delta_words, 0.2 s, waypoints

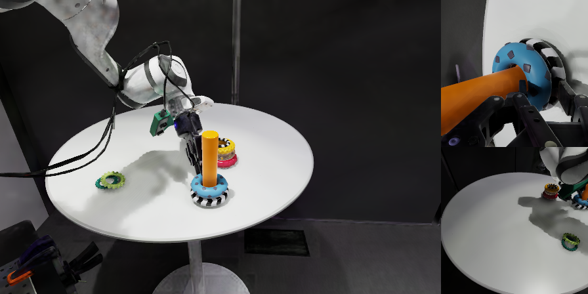R -54 430 627, 29 74 -61, -32 67 66, 41. Camera 482, 0 49 87, 100 1 0

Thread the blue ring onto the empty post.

R left 14 up 25 away 17 tipnear 1 ccw 1 tipleft 1 open 4
